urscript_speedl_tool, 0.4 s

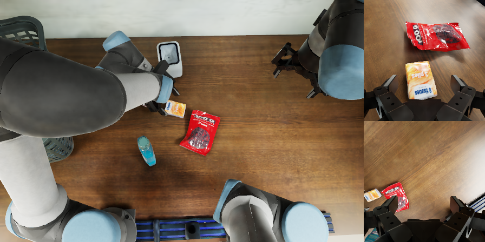R 291 554 325, 0 100 1, 79 0 -61, 85. L -20 838 404, 58 73 -36, -44 -9 -89, 85. Camera 894, 2 93 37, 100 -2 0

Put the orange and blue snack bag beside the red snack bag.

speedl(in_tool([0.000, 0.000, 0.000, 0.00, 0.00, 0.00]), a=5) # right
rq_move(0) # right
speedl(in_tool([0.010, 0.002, -0.010, 0.00, 0.00, 0.00]), a=5) # left
rq_move(0) # left
